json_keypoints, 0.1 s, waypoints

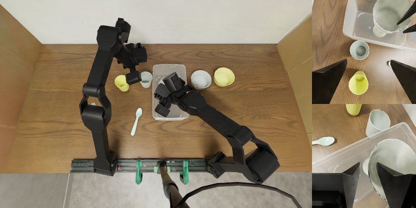R 331 -16 128, 44 31 -85, 83 -50 25, 32. L 426 112 201, 5 -34 -94, -98 -19 2, 86. Camera 62 31 788, 32 -1 -95, 0 -100 0
{"right": {"points": [279.2, -53.2, 229.6, 309.9, -3.5, 121.6, 353.0, -29.3, 134.4]}, "left": {"points": [420.3, 152.4, 313.8, 373.9, 102.2, 201.9, 477.8, 122.0, 200.0]}}

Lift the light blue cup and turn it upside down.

{"right": {"points": [278.0, -52.7, 229.0, 309.5, -3.3, 121.2, 351.9, -29.3, 133.9]}, "left": {"points": [419.7, 152.5, 314.4, 374.0, 101.9, 202.3, 478.0, 122.4, 200.7]}}
